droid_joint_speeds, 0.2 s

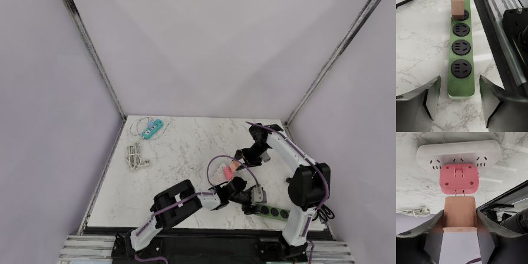R joints 12 116 100 -78 -21 84, 340 -134 137, -15 34 -93, -95 -32 3, 42. L joints -63 126 70 38 35 11, 170 -231 72, -16 -95 -26, -99 17 1, 54. Camera -41 72 876, 62 -1 -79, 2 -100 3

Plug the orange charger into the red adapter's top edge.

[0.00, -0.06, -0.14, 0.14, 0.01, 0.07, 1.00, 0.00, 0.00, 0.00, 0.00, 0.00, 0.00, 0.38]
